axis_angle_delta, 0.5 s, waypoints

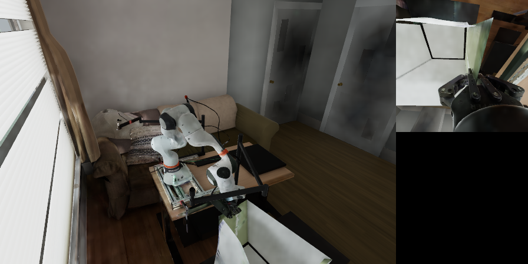R -551 -202 377, 1 -28 -96, 98 18 -4, 6. Camera -1260 355 1362, 81 -37 -46, -42 -91 0

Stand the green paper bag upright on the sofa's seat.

position: 6.1 20.2 7.4; rotation: -0.03 -0.02 -1.00 30.8; gripper: 0.0
